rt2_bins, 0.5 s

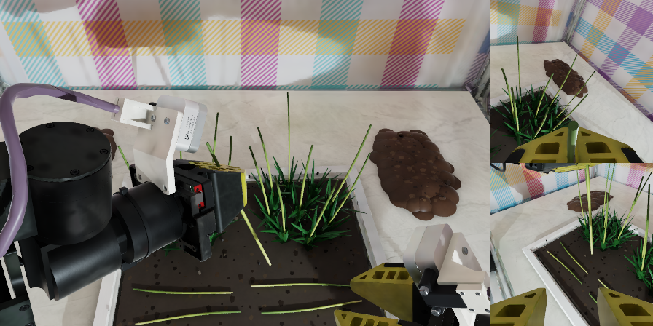R 118 -103 235, 52 79 -32, 82 -57 -9, 32. L 232 6 280, 65 -72 -25, -63 -69 36, 3. Camera -30 -1 585, 68 -1 -73, -1 -100 0

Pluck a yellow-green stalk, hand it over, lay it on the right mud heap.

0 116 137 131 122 135 127 168 117 102 129 114 150 101 255
